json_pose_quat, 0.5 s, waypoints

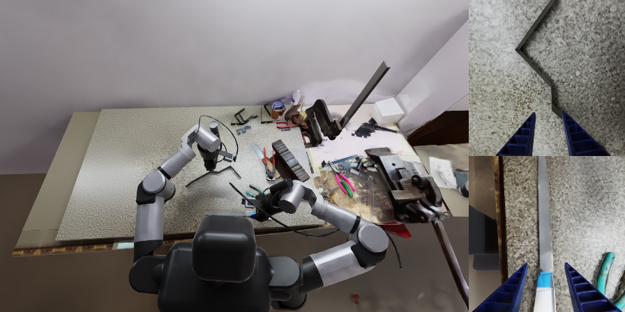R 272 -120 59, -2 55 -84, 100 2 -1, 51. L 491 76 65, 0 -10 -100, -100 9 -1, 37. Camera 18 -48 1046, 48 2 -87, 5 -100 1
{"right": {"position": [0.272, -0.120, 0.059], "rotation": [0.208, -0.671, -0.683, -0.198], "gripper": 0.051}, "left": {"position": [0.491, 0.076, 0.065], "rotation": [0.033, 0.673, -0.738, 0.036], "gripper": 0.037}}

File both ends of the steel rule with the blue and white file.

{"right": {"position": [0.270, -0.111, 0.011], "rotation": [0.210, -0.666, -0.686, -0.205], "gripper": 0.050}, "left": {"position": [0.486, 0.074, 0.014], "rotation": [0.031, 0.664, -0.746, 0.028], "gripper": 0.038}}
